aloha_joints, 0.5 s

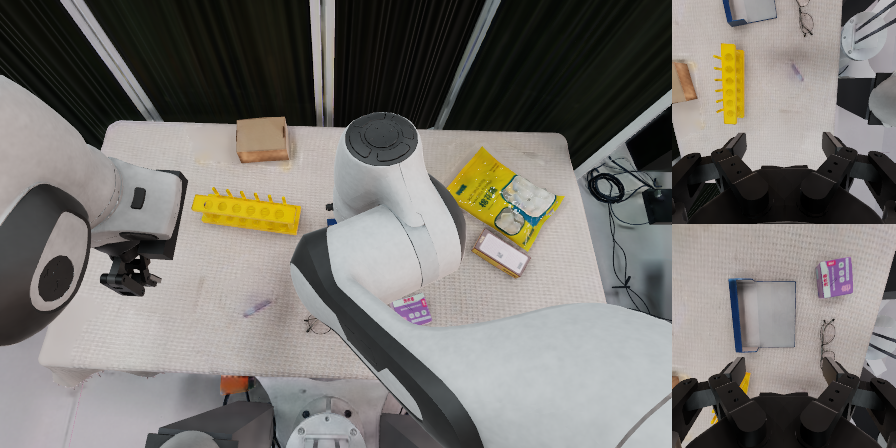R joints 32 -6 -3 -141 0 135 65, 407 -22 190, 0 0 -100, -99 -17 1, 85. L joints 0 -42 1 -153 1 113 44, 338 258 311, 4 -1 -100, -100 -3 -4, 85. Camera 197 12 834, 35 1 -94, 8 -100 2
[-0.001, -0.726, 0.019, -2.667, 0.009, 1.979, 0.775, 1.00, 0.558, -0.101, -0.050, -2.459, -0.008, 2.348, 1.137, 1.00]

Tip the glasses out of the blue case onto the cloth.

done
